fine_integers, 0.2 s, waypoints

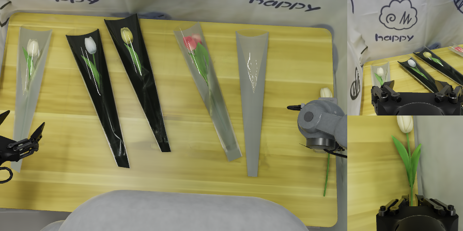R 297 -456 27, -3 -38 -92, -8 -92 39, 17. L 301 325 233, 79 -23 -57, -28 -96 0, 89. Camera 107 -29 1122, 24 1 -97, 5 -100 0
29735,-45645,2707,27439,-1134,-214,1657,30090,32469,23282,26430,-3776,13877,8940

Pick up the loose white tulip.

29840,-45926,2317,27397,-1071,-228,1626,30090,32468,23282,26430,-3776,13877,8940
